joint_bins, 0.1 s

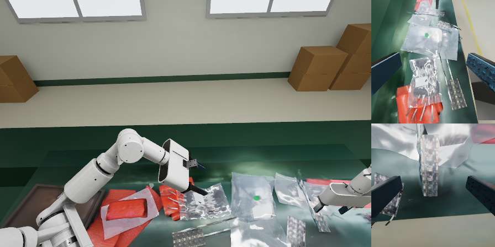R joints -71 36 70 -72 57 82 1, 382 -610 83, 1 -1 -100, -8 -100 0, 94. L joints -118 -104 138 -89 -39 79 32, 412 -54 290, 0 -71 -70, -100 0 0, 94. Torso joints 368. Base. Camera 58 2 879, 75 1 -66, 0 -100 -1

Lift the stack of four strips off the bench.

117 132 126 130 126 118 129 255 128 128 128 128 128 128 128 255 128 128 128 128
